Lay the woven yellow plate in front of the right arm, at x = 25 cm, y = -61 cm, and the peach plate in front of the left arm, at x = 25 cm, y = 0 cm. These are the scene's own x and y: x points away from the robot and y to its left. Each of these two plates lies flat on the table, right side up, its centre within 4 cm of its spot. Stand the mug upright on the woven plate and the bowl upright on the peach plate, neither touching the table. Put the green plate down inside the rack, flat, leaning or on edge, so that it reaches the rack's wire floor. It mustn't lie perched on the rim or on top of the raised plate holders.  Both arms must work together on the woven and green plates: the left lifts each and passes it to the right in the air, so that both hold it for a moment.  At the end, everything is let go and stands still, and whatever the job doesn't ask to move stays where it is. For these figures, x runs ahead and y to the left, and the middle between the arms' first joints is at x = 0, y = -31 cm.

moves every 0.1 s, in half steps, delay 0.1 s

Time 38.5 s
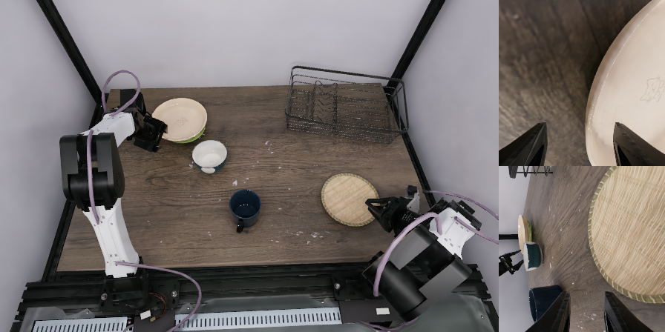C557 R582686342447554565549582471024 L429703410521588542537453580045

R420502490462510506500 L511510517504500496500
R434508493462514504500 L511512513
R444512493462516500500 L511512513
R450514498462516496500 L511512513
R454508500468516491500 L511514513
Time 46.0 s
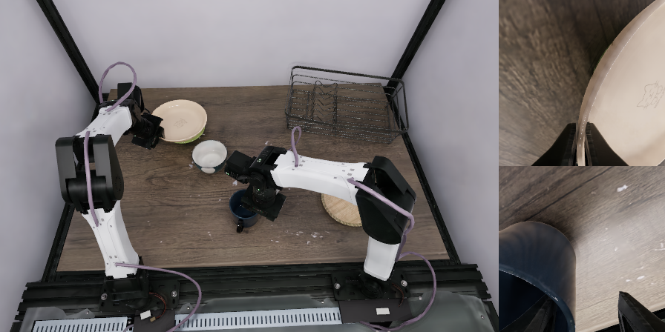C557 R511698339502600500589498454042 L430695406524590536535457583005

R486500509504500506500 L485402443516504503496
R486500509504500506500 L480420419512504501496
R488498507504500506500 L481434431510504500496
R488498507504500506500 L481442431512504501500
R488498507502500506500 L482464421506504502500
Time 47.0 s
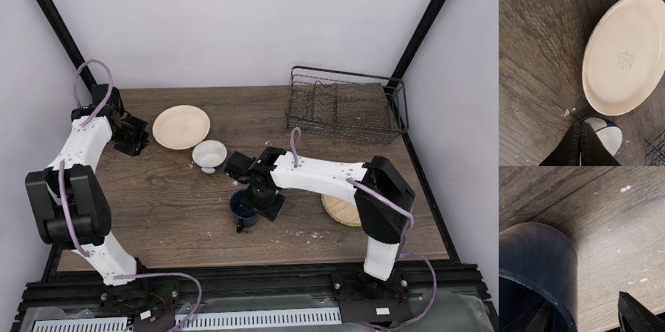C557 R511699339501600500589499454042 L427681390525588541537452580000

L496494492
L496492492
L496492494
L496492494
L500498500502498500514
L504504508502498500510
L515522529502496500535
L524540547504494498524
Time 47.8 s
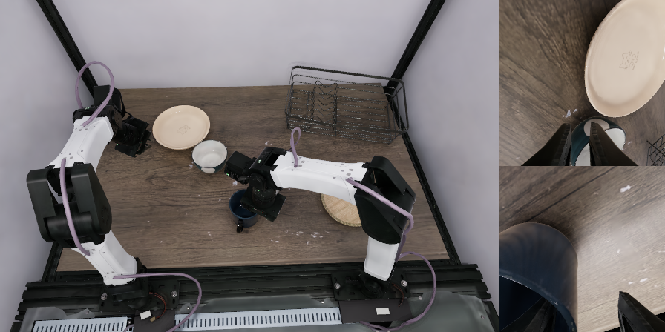C557 R511699339501600500589499454042 L428682390525588541537452580016

L527562555502494498532
L520564553504492500516
L506548540506490502510
L499540530506490504500
L493532524506492504500
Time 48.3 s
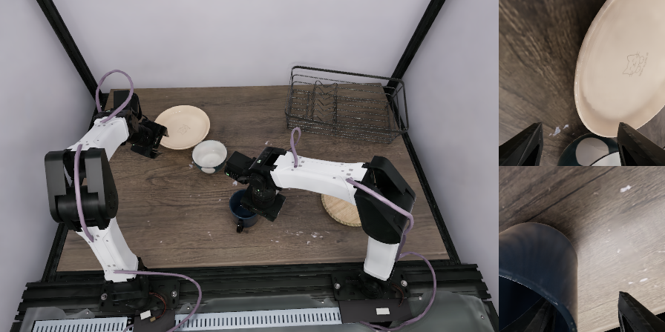C557 R511699339501600500589499454042 L434693398527588540536452580051

L493528520506492504500
L493532514504494504495
L494528510502494506495
L493524512502494506500
L494522510502494506500
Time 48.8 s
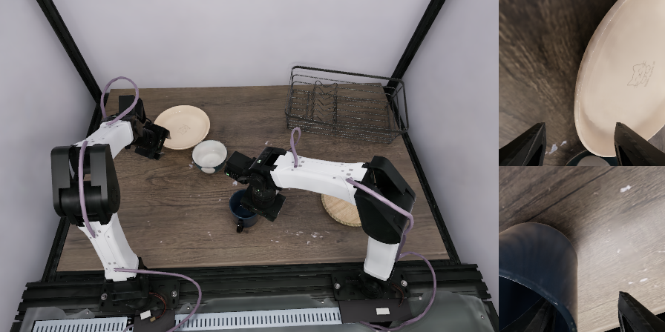C557 R511699339501600500589499454042 L434699400527587542535451580047

L492520508502494506500
L492520506502494504500
L492520506502494504500
L494518506500494504500
L494514504500496504500
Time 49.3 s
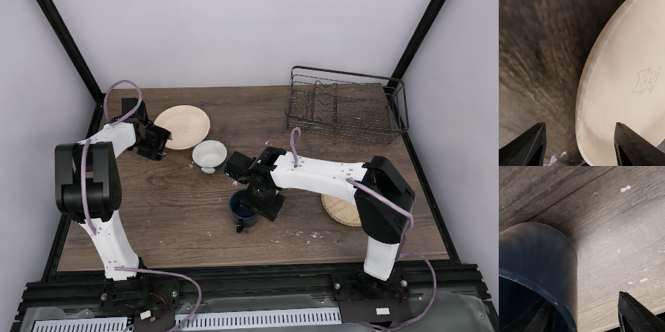C557 R511699339501600500589499454042 L434702401527587542535450579047

L492508502500496506500
L492504502502496506500
L492502502502496506500
L492502502502496506500
L492502500500496506500
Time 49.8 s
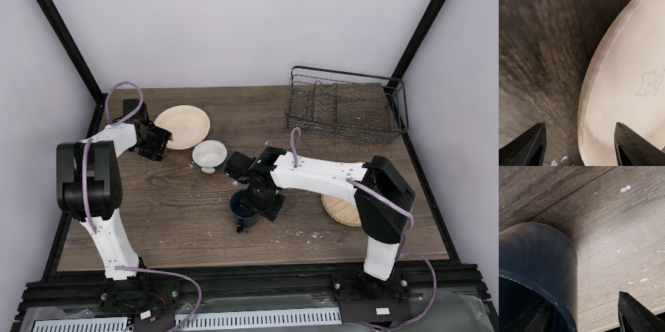C557 R511699339501600500589499454042 L435703402527587542535450579047

L492502500500496504500
L492502500500496504500
L492502500500496504500
L492502500500496504500
L492502500500496504500
L492502500500496504500
L492502500500496504500
L494502500
hold
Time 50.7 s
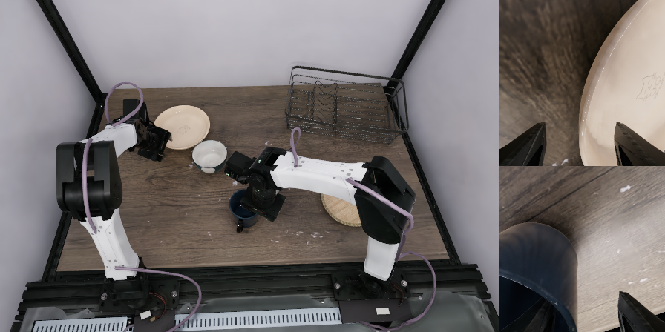C557 R511699339501600500589499454042 L434703402525587543535451580047

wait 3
R496500502 L502500500
R494498504502500504500 L504502502
R490498506 L506504504
R488496507504500506500 L506506506
R490496508 L506506504500502500460
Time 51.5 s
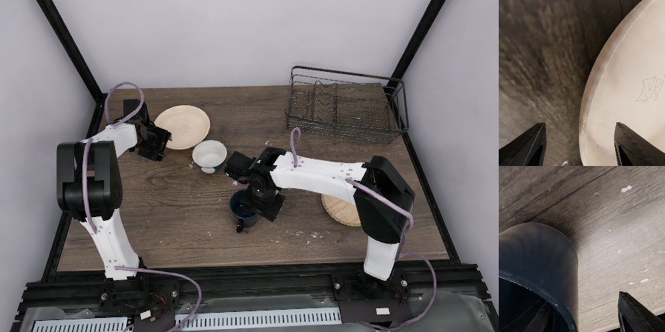C557 R511699339501600500589499454042 L434704402524587543534451580047

R490496508 L504506502498502500460
R492496506 L502502502498502500470
R494496504 L502500502500502500495
R494496504 L504500502
R494496504 L504500502
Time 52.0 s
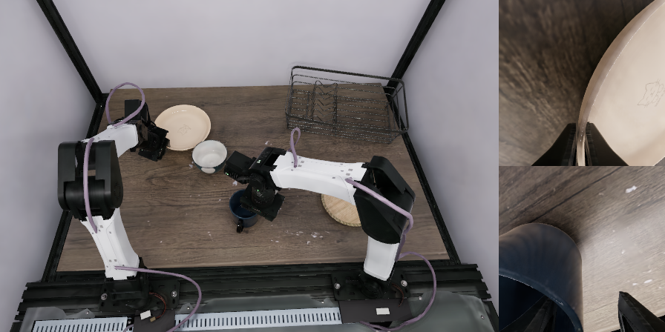C557 R510699340500600501589500454042 L434704402524587543535451580005

R496496504 L504500502
R494496504
R496496504
R496496504 L502492502
R496496504 L502484502
R496496504 L502474502
R496496504 L502466502
R496496504 L502462502
R496496502 L500458504
R498498502 L500454506
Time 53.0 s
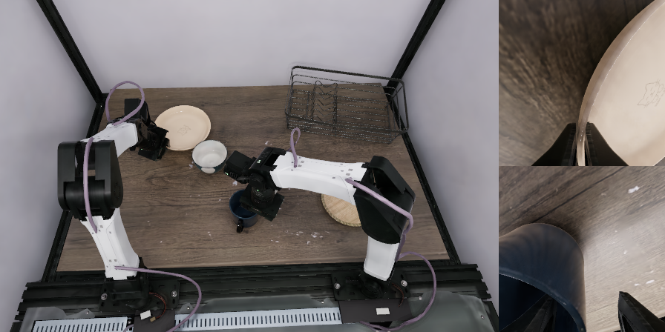C557 R510699340500600501589501454042 L434704402524588541534453581005

L500450508
L500444510506502500496
L499446512508502500496
L499448514510502500496
L499450516512502501496
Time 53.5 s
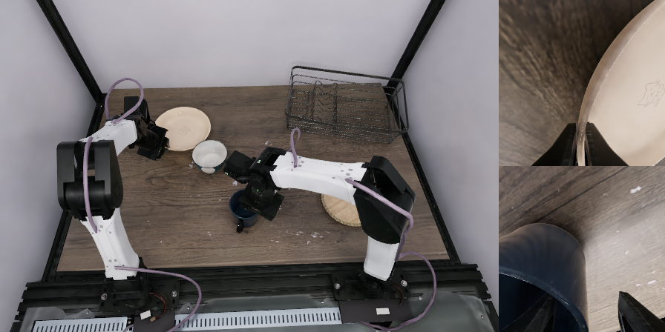C557 R509699340499600501589501454042 L434703400524589538534456583005

L497452518512502501496
L499450520514502501496
L499450520514502501496
L499450520514502501496
L499450520514502501496
L499450520514502501496
L499450520514502501496
L499450520514502501496
L499454518514502501496
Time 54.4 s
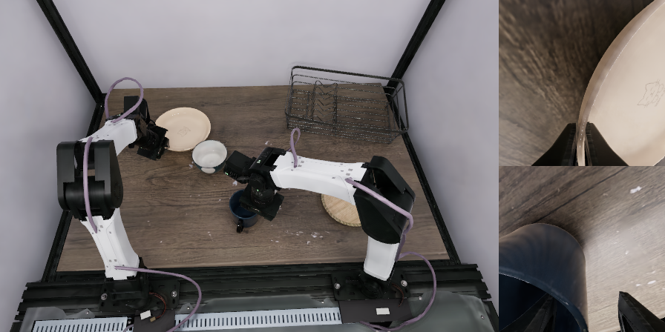C557 R509699340499600501589501454042 L434702400524590537534456583005

L499460514512502501496
L500470508508502500496
L500480506506502500496
L500486504
L500488502
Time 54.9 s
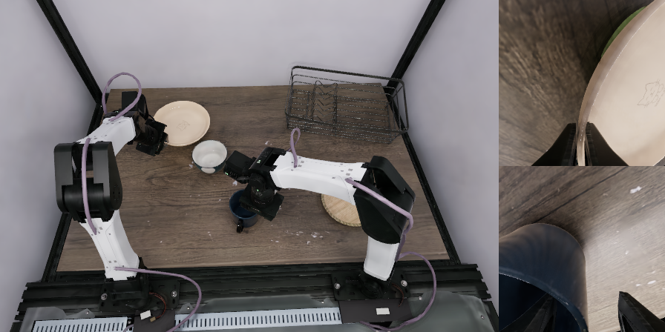C557 R509699340499600501589501454042 L434698402524588541534453581005

L500488502
L500488502
L500488504
L500488504
L500488504
L500488504
L500488504
L500488504
L500490502
L500490502
L502494502
hold
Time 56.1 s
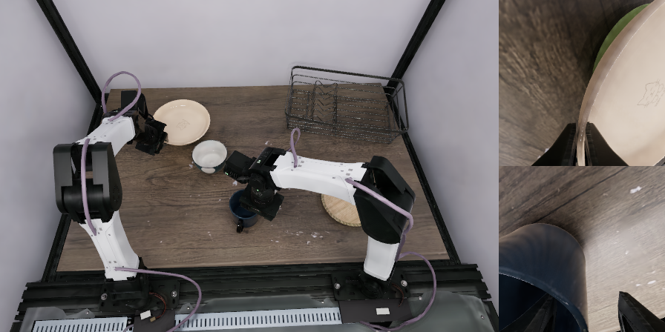C557 R509699340499600501589501454042 L434697402524588542535452581005

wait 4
L498488498
L496478494
L493446486
L489418475
L482400445
